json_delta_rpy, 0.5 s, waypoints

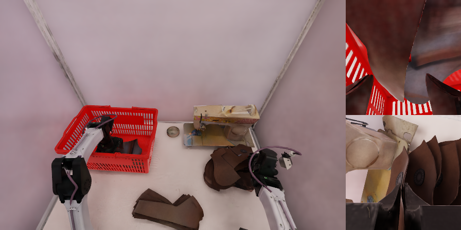R 341 -428 175, 74 -48 -46, -64 -31 -70, 3. L 428 281 84, 12 11 -99, 96 -26 8, 72. Camera -68 -22 878, 71 -2 -71, -3 -100 0

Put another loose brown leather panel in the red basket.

{"right": {"position": {"x": 8.8, "y": 79.8, "z": 61.2}, "rotation": {"roll": 23.9, "pitch": 6.9, "yaw": 7.7}, "grip": 0.00}, "left": {"position": {"x": 20.1, "y": -69.8, "z": 134.2}, "rotation": {"roll": 6.5, "pitch": -17.8, "yaw": -6.4}}}
